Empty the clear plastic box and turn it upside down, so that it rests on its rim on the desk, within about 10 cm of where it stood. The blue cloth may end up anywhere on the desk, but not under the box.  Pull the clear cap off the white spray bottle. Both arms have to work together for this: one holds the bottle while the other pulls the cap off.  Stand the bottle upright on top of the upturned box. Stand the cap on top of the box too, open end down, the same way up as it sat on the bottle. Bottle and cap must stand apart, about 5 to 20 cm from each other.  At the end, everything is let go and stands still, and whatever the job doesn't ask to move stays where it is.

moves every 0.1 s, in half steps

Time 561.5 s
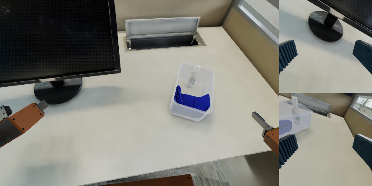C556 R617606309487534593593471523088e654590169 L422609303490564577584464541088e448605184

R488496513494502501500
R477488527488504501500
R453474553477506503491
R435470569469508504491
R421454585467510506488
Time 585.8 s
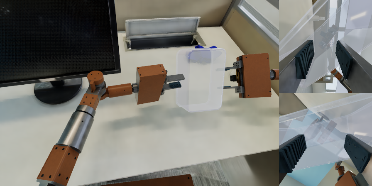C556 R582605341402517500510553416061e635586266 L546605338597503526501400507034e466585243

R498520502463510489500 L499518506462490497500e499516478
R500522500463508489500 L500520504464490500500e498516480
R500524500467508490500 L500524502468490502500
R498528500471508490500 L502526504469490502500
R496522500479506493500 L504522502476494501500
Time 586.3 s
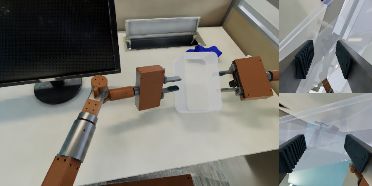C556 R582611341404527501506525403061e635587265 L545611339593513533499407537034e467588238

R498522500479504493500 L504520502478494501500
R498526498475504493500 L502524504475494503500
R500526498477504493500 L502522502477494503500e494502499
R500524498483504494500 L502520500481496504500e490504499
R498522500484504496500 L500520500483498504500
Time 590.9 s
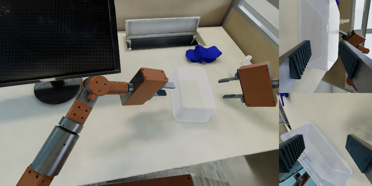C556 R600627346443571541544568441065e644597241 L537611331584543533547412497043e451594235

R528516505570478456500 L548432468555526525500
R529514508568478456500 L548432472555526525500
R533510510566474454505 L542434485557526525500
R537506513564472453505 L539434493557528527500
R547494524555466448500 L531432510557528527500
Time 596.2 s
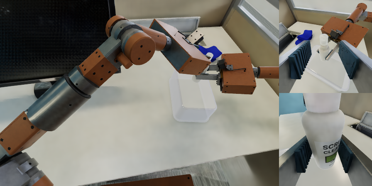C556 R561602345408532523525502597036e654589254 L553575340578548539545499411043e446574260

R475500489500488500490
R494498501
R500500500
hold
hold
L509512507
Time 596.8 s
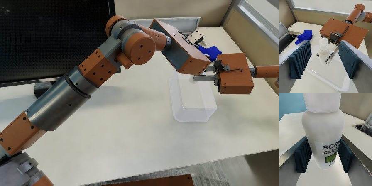C556 R559602344407532520521502598036e652589256 L553575340578548539545499411043e447574260

L520524517
L532528520
L540528521
L536522518
L533518514
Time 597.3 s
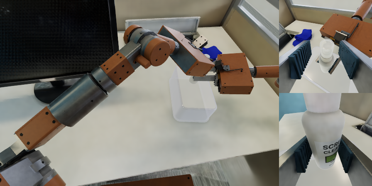C556 R559602344407532520521502598035e652589256 L561582345578549539545499411043e453573261

L519510506500500500469
L506502501500500500469
L500500500500500500478
L500500500500500500490
L500500500500500500491
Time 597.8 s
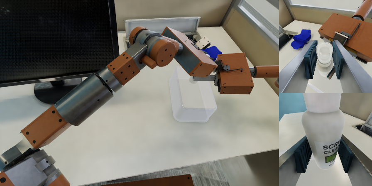C556 R559602344407532520522502598035e652589256 L563583345578549539545499411021e455572261

L500500500500500500491
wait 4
L500492500
L500484500
L500472500
L500464500
L499458506
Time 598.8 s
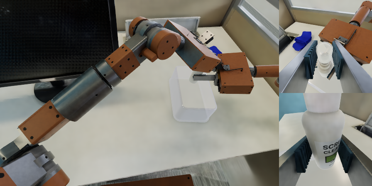C556 R559602344407532520521501598035e652589256 L563578345578549539545499411021e455570263

L499460512
L491504539
L484552563
R504502484 L487594545
R508506469 L494614515
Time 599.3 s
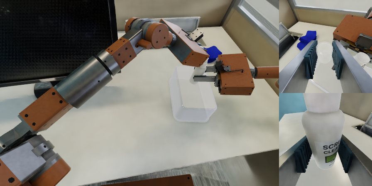C556 R559602343407532520522501598035e653589255 L560583356578548540545500411021e455566266

R511508459 L498620500
R512508455 L498616496
R512510453 L498590496e517522478
R512512453 L500566498e518514484
R510516471 L502540498
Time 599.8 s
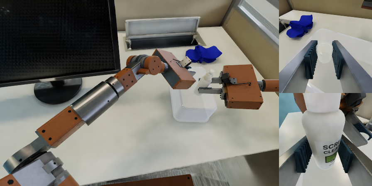C556 R562605331407532520521501598035e659592244 L560611355578549539545500411021e459573260

R505520489 L500526498
R500512496 L500512500
hold
hold
hold
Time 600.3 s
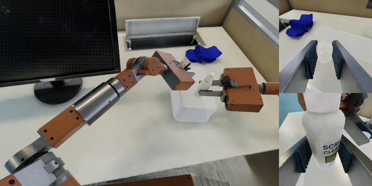C556 R563606330407532520521502598035e659593243 L560612355578548539545500411021e459572260

R500500500500500500528 L500500500500500500526
R500500500500500500528 L500500500500500500526
R500500500500500500520 L500500500500500500518
R500500500500500500508 L500500500500500500506
hold
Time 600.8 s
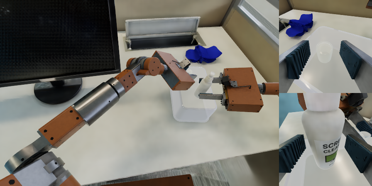C556 R563606330407532520521501598063e660592243 L560612355578548539545500411046e458573260

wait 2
R514494498 L489492493
R529490493 L475484487
R547484492 L460478481
R558480489 L451472476
R554460488 L452454478
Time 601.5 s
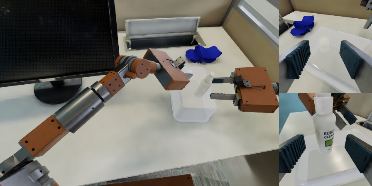C556 R571603328407532520521501598063e665591240 L553607351578548539545500411046e451577257

R548442490 L460436483
R533448494 L473444489
R522462499 L483458494
R510480499 L490480497
R500494500 L498494500
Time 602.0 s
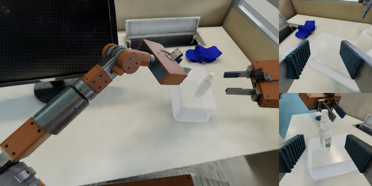C556 R579593327407532520522501598063e672587240 L547596348579548539545499411046e445578256

hold
hold
hold
hold
hold
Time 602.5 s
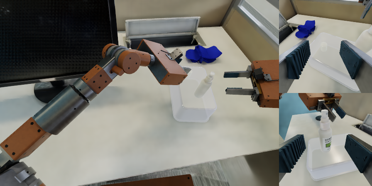C556 R579592327407532520522501598063e672587240 L547596348578548539545499411046e445578256

hold
hold
hold
hold
hold
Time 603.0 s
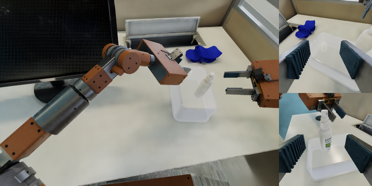C556 R579592327407532520522501598063e672587240 L547596348578548539545499411046e445578256

hold
hold
hold
hold
hold
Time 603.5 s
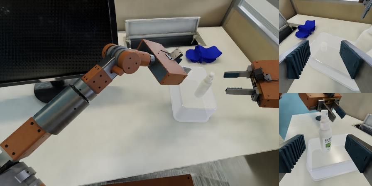C556 R579592327407532520522502598063e672587240 L547596348578548539545499411046e445578256

done
